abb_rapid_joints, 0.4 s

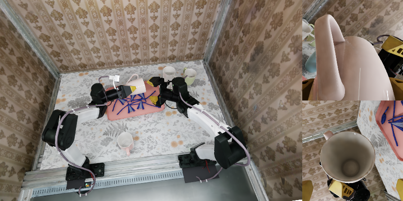R joints 19 70 46 5 -32 94, 323 -81 253, 55 79 -28, -35 -8 -93, 92. L joints -27 99 50 53 51 -52, 355 8 242, 26 -96 4, -63 -13 76, 75. Camera -192 -49 961, 54 -4 -84, -10 -100 -2
T_ROB_R: MoveAbsJ [19.3,69.5,46.5,4.9,-32.3,94.0], vmax, fine, tool0;
T_ROB_R: g_MoveTo 92.2;
T_ROB_L: MoveAbsJ [-26.7,99.0,49.8,53.3,51.4,-52.4], vmax, fine, tool0;
T_ROB_L: g_MoveTo 75.1;

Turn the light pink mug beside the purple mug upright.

T_ROB_R: MoveAbsJ [19.4,69.7,46.9,4.7,-31.9,94.0], vmax, fine, tool0;
T_ROB_R: g_MoveTo 93.0;
T_ROB_L: MoveAbsJ [-26.6,99.2,50.1,52.7,51.2,-52.4], vmax, fine, tool0;
T_ROB_L: g_MoveTo 33.7;
